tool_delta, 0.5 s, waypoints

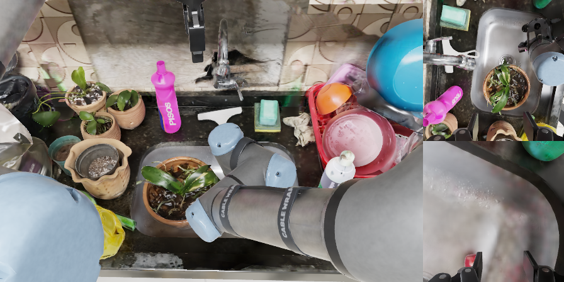R 115 829 411, 33 94 -11, 32 -22 -92, 50. L -41 397 558, 0 100 1, 13 1 -99, 56. Camera 948, -2 78 63, 100 3 0

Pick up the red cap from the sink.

R466458528513471485500 L500500500500500500501
